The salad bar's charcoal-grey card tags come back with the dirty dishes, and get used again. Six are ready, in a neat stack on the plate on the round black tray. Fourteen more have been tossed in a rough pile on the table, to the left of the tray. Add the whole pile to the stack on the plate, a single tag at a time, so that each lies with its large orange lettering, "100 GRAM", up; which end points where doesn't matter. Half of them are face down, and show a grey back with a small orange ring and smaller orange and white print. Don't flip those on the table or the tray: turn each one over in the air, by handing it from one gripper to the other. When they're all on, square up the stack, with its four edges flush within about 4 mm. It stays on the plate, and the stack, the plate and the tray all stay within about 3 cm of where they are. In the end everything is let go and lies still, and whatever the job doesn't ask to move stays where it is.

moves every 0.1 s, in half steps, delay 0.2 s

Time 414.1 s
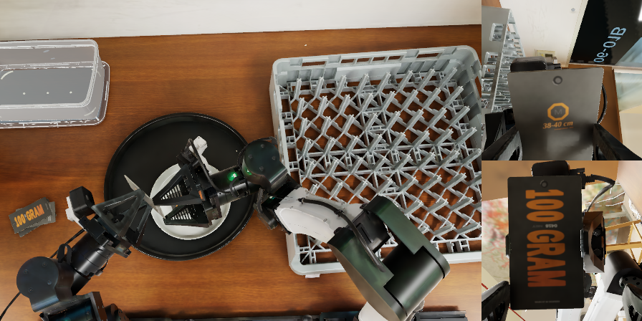C568 R457670295408496462502599485078 L452667301566497575492400503048

R502484494505508504500 L508510491
R502484494506508505500 L506506492
R504484495506508505500 L504502495
R503486497505506504500 L503500497
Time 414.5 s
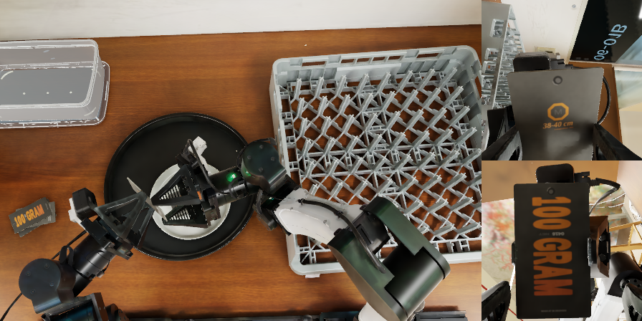C568 R457670295407496463502599485078 L453668300567496574491400503048

R500492500503504503500
hold
hold
hold
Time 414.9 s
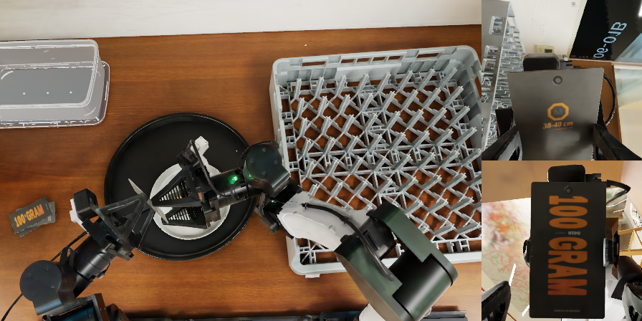C568 R457668294406495465500599487078 L453668300567496574491400503048

hold
hold
R501500498500500500466
R501500498500500500466
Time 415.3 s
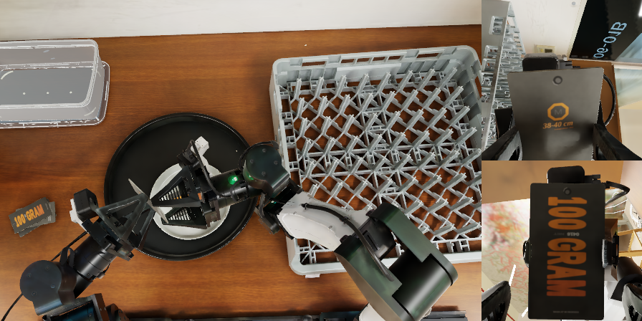C568 R457668294406495465500599487078 L454668300567496574491400503048

R500500500500500500484
hold
hold
hold
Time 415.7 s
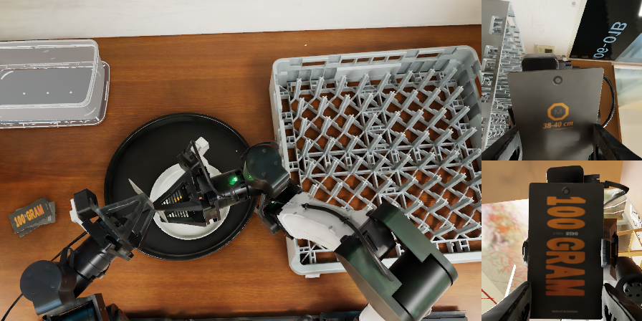C568 R457668294406495465500599487048 L454668300567496574491400503048

R500498500500500500507 L500500500500500500512
L500500500500500500512
L497500497503498503507
L495500496505496504500
R507500508500502500500 L484496497509488505500
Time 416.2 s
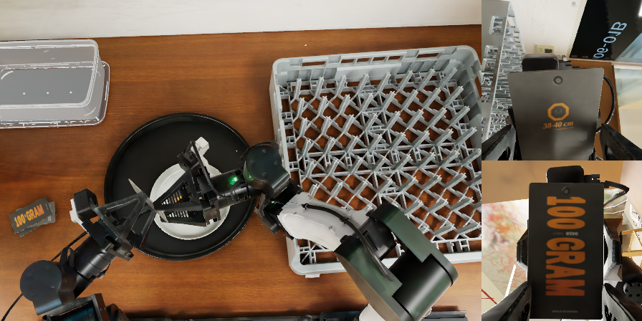C568 R457668294406495465500599487048 L454668300568496574491400502060

R510502516500506500500 L474496500511480506500
R505508532510512500500 L445492527497466500500
R498514547521516499500 L422488552482454493500
R489520568538524500500 L397484571471444492500
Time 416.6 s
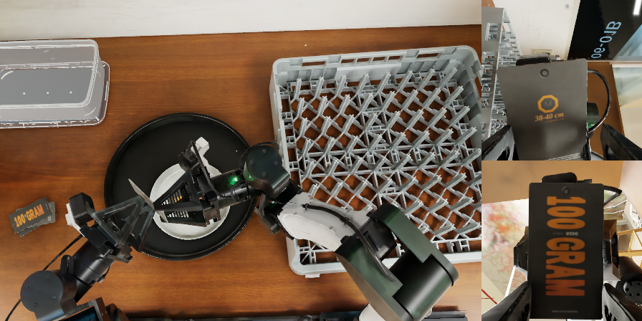C568 R457668294406496466501599487048 L451667299563494577493400498060

R481514585557528502500 L383470578470438496500
R475514595573526502500 L373478575468438502500
R475526601581526499500 L368490571463438504500
R478540600586522492500 L363506562461440507500
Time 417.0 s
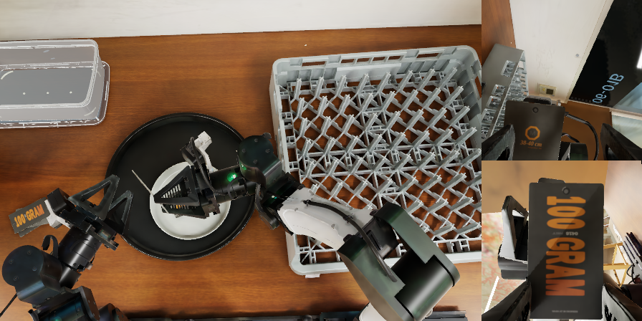C568 R455673302403506475505600503048 L437668310541510591482403519060

R482550596587518485500 L362514553457444509500
R487550592589510482500 L361528542453448511500
R491548588592504479500 L363534536452452512500
R499552581590496475500 L366542523449456515500
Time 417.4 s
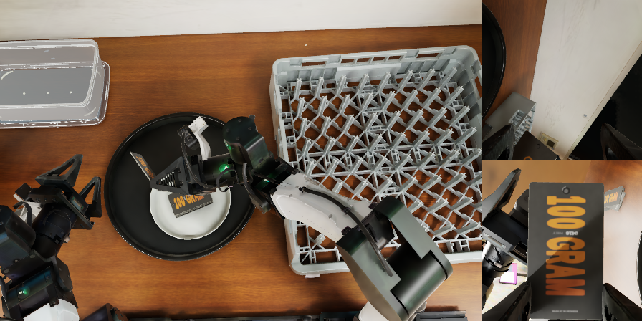C568 R452681313403523488517592536048 L418674319517537591471413540060

R504556575588490471500 L368548514446458516500
R509556569588482468500 L369556503443464516500
R513556564586476467500 L371556494441468516500
R519554556582468466500 L377562483438472517500
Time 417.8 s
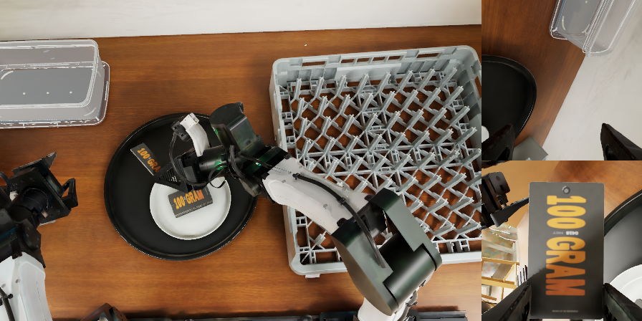C568 R453690320410543495528568568048 L401686322501566575461431561060

R523556552577462465500 L382564477436476515500
R526554544573454464500 L384568465435482514500
R528552538569450463500 L385568458435484514500
R532548531562444465500 L390568455437490514500
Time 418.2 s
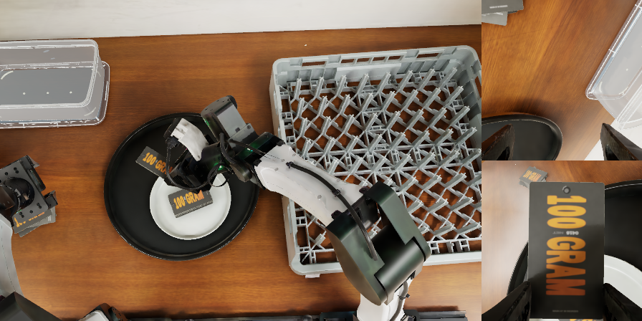C568 R457698323423563496524535591048 L386700318494588546454457577060

R534546525556440466500 L397566455440492511500
R533546516549434468500 L408560464452496508500
R531544510545432470500 L419558473462496505500
R523542503536434475500 L445552479472498500500
